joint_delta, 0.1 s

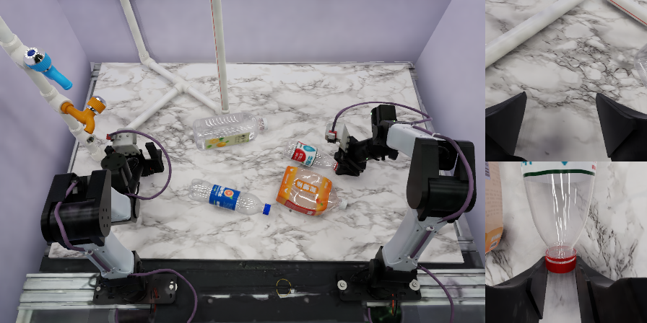R joints -5 105 60 -35 -38 -74, 340 -255 20, 19 60 -78, 95 -31 -1, 31. L joints 6 95 16 64 9 -7, 373 315 59, 96 -5 -27, -1 -99 16, 81. Camera -168 40 957, 49 -1 -87, -1 -100 0

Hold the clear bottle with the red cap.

R511465579341460628469 L461383501401510591499
